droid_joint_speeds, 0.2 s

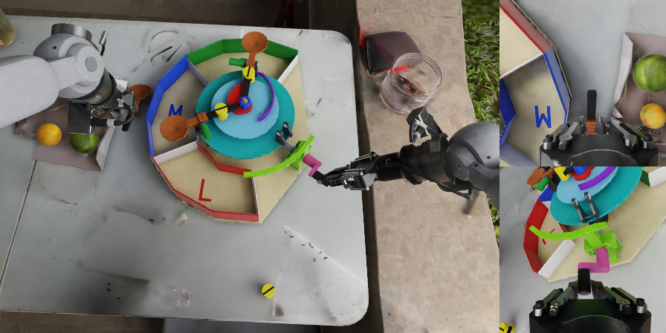R joints -118 -25 61 100 92 -25 -44, 421 -167 82, 4 75 -66, 72 -49 -50, 19. L joints 110 58 -54 -92 21 -34 23, 567 261 71, 26 0 -96, 3 100 0, 22. Camera 122 -27 896, 37 1 -93, 4 -100 0

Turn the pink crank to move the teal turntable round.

[0.04, -0.12, -0.25, 0.02, 0.11, 0.23, 0.07, 1.00, 0.00, 0.00, 0.00, 0.00, 0.00, 0.00, 0.00, 0.76]
